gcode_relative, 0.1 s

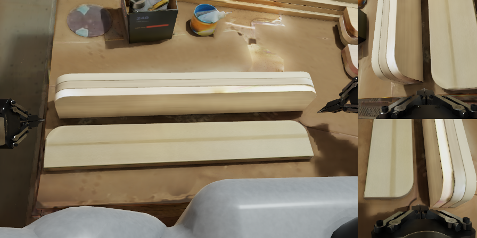R 369 -278 57, 10 49 -87, 99 2 13, 0. L 343 371 55, 49 -40 -78, -86 -4 -52, 0. Camera -15 205 741, 46 -16 -87, -7 -99 15

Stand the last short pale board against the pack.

T1 G91 G1 X-3.5 Y0.5 Z-0.6 A-0.2 B4.1 C0.3 S0.0
T2 G91 G1 X-3.0 Y1.1 Z-1.5 A-0.1 B3.6 C0.1 S0.0
